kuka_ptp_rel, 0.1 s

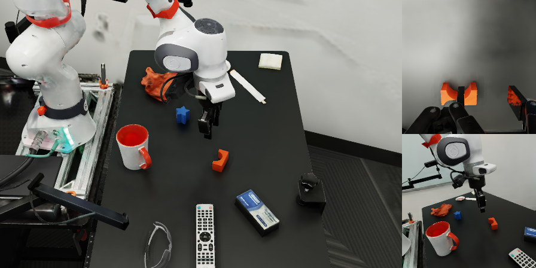R joints -23 1 15 -151 -4 155 15, 433 -58 96, 2 -1 -100, 33 94 -1, 55. Camera 432 -1052 1079, -2 70 -71, 100 3 0

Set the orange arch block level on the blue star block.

PTP_REL {A1 -0.41, A2 2.02, A3 -0.51, A4 1.55, A5 -0.51, A6 0.27, A7 -0.41}
GRIP(88.4)
